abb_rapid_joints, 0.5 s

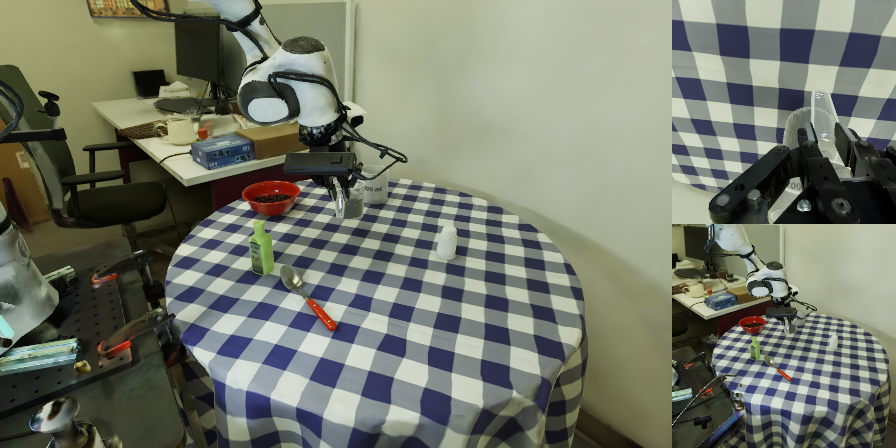R joints -2 26 3 -126 40 169 -78, 625 -1 125, 33 16 -93, -63 77 -9, 24. Camera 183 -642 468, 49 73 -47, 83 -56 0
MoveAbsJ [-2.0,25.8,3.3,-125.5,40.3,168.7,-77.6], vmax, fine, tool0;
g_MoveTo 23.6;

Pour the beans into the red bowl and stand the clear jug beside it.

MoveAbsJ [10.1,19.5,-7.5,-124.9,14.7,155.1,-71.3], vmax, fine, tool0;
g_MoveTo 0.1;
